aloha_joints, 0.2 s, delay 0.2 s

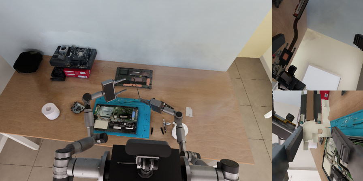R joints 127 -104 -79 -48 67 63 -15, 546 30 159, 42 90 -13, 14 -21 -97, 39. L joints -120 -103 75 -87 -53 75 -47, 630 164 236, 57 -81 -15, 36 8 93, 91. Camera -107 33 1277, 55 3 -83, 6 -100 0
[-2.088, -1.806, 1.317, -1.518, -0.931, 1.301, -0.816, 0.99, 2.216, -1.812, -1.375, -0.841, 1.163, 1.108, -0.265, 0.42]

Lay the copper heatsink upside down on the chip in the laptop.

[-2.090, -1.686, 1.399, -1.499, -0.927, 1.324, -0.668, 0.99, 2.216, -1.812, -1.375, -0.841, 1.163, 1.108, -0.265, 0.00]
